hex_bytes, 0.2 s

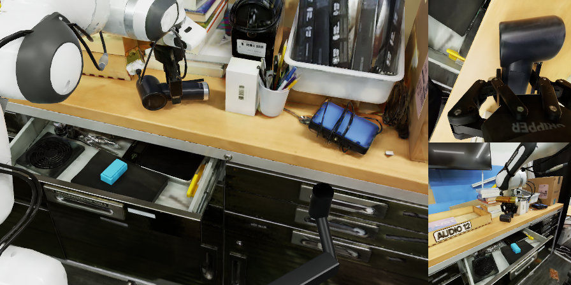R -98 833 1012, 3 100 1, -21 0 98, 48. Camera 1204, 0 70 71, 100 0 0

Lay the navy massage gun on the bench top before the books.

800800800800800800E8F
